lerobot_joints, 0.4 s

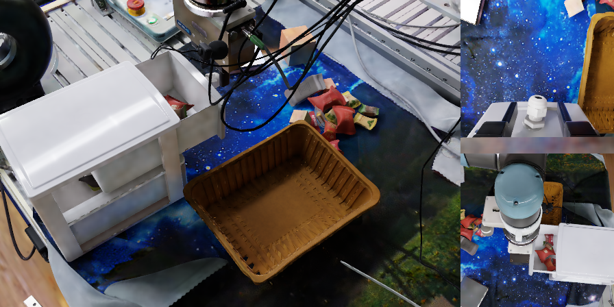R joints -7 -77 81 -93 -90 87, 589 38 178, 0 -1 -100, -100 8 0, 49. Camera 123 411 724, 46 -40 -79, -65 -76 1
{"j1.pos": -7.3, "j2.pos": -77.5, "j3.pos": 81.4, "j4.pos": -93.1, "j5.pos": -90.3, "j6.pos": 87.1, "grip.pos": 45}

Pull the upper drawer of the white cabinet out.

{"j1.pos": -7.2, "j2.pos": -77.3, "j3.pos": 83.3, "j4.pos": -95.2, "j5.pos": -90.2, "j6.pos": 88.0, "grip.pos": 38}
